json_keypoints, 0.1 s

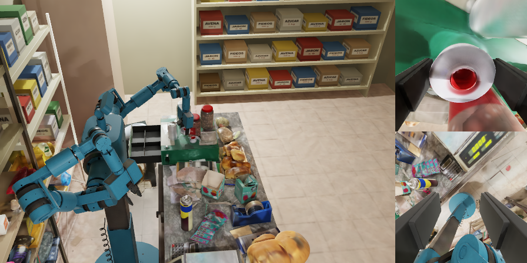R 183 -494 459, 28 1 -96, -67 -72 -20, 43. L 434 333 197, -5 9 -99, -37 93 10, 62. Camera 341 -1552 1530, 8 81 -58, 100 -9 0
{"right": {"points": [149.9, -494.6, 574.6, 204.0, -471.1, 465.5, 162.4, -516.1, 453.1]}, "left": {"points": [440.0, 322.7, 316.0, 418.5, 371.5, 200.9, 448.6, 295.2, 192.5]}}

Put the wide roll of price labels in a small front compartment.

{"right": {"points": [150.1, -494.6, 574.5, 203.9, -471.2, 465.3, 162.5, -516.0, 453.0]}, "left": {"points": [439.5, 321.9, 329.8, 420.1, 367.3, 214.2, 447.0, 297.4, 206.7]}}
